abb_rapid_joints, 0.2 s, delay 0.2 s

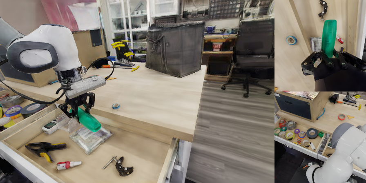R joints -29 15 2 -132 0 147 -102, 466 -233 11, -1 1 -100, -96 28 1, 43. Camera 176 -650 333, 79 42 -45, 43 -90 -9
MoveAbsJ [-28.7,15.0,2.0,-132.2,0.0,146.6,-101.8], vmax, fine, tool0;
g_MoveTo 42.5;

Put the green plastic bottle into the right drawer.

MoveAbsJ [-28.8,24.5,1.5,-135.1,-1.9,159.5,-105.2], vmax, fine, tool0;
g_MoveTo 2.1;
